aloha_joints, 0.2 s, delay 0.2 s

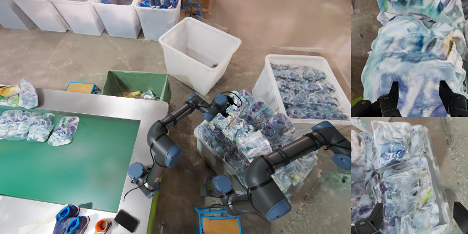R joints -148 -96 -69 -90 91 -4, 202 -873 490, 15 -21 -97, -82 -58 0, 88. L joints -128 -118 -72 -61 89 3, 524 -275 292, 25 -22 -94, -67 -75 0, 55. Camera -172 -1 1428, 47 7 -88, 14 -99 0
[-2.227, -2.062, -1.251, -1.056, 1.550, 0.054, 0.63, -2.586, -1.677, -1.211, -1.565, 1.587, -0.067, 1.00]

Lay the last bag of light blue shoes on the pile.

[-2.226, -2.041, -1.233, -1.095, 1.549, 0.056, 0.63, -2.586, -1.677, -1.211, -1.565, 1.587, -0.067, 1.00]
